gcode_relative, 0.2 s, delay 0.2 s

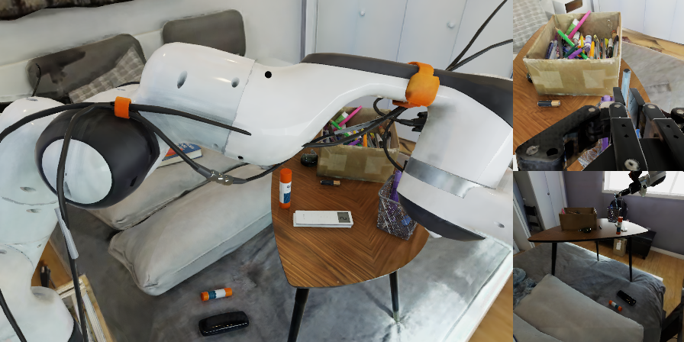R 718 -258 184, 59 71 -39, 74 -67 -10, 7. Camera 131 -523 575, 47 66 -58, 81 -59 -2

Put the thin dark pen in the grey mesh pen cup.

G91 G1 X-0.3 Y-0.2 Z-12.6 A-0.1 B-0.2 C-0.2 S0.0
